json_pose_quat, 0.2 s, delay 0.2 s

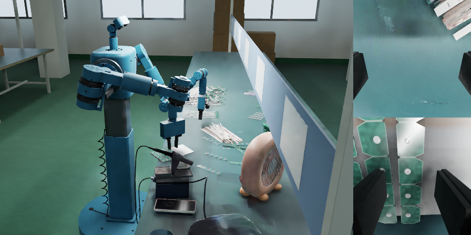R 314 -26 46, 0 -1 -100, 77 64 0, 38. L 453 413 78, -4 1 -100, 0 -100 -1, 72. Camera 522 -1774 862, -10 93 -34, 99 11 0
{"right": {"position": [0.314, -0.026, 0.046], "rotation": [0.003, 0.424, 0.906, -0.004], "gripper": 0.038}, "left": {"position": [0.453, 0.413, 0.078], "rotation": [0.004, -1.000, 0.000, 0.021], "gripper": 0.072}}

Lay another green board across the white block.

{"right": {"position": [0.325, -0.020, 0.047], "rotation": [0.005, 0.447, 0.894, 0.004]}}
